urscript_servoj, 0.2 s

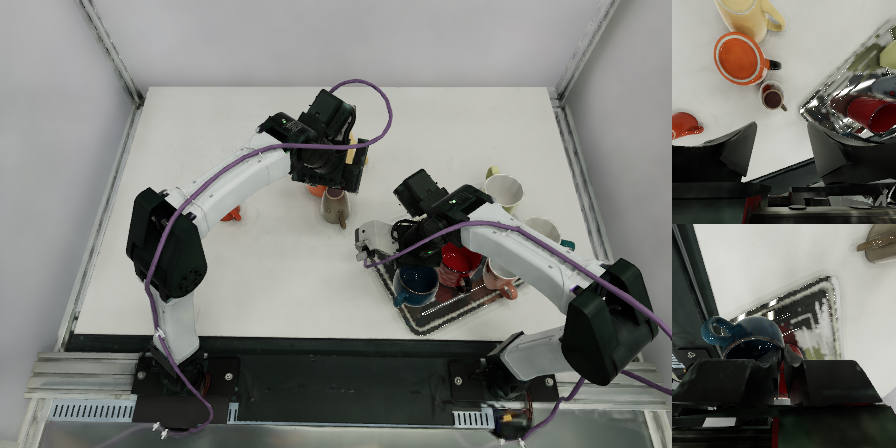R joints 38 79 59 -55 -13 -56, 206 -135 100, 7 33 -94, 99 7 10, 7. L joints -39 109 100 -49 -4 -24, 355 20 157, 44 -26 -86, -30 -94 14, 83. Camera -182 -6 940, 49 3 -87, 2 -100 -2
servoj([0.6555, 1.3856, 1.0250, -0.9546, -0.2200, -0.9718]) # right
rq_move(236) # right
servoj([-0.6766, 1.8958, 1.7372, -0.8486, -0.0620, -0.4103]) # left
rq_move(22) # left

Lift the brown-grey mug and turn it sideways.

servoj([0.7011, 1.3313, 0.9602, -0.9372, -0.1392, -1.0201]) # right
rq_move(255) # right
servoj([-0.6952, 1.9780, 1.8080, -0.9557, -0.1620, -0.3933]) # left
rq_move(26) # left
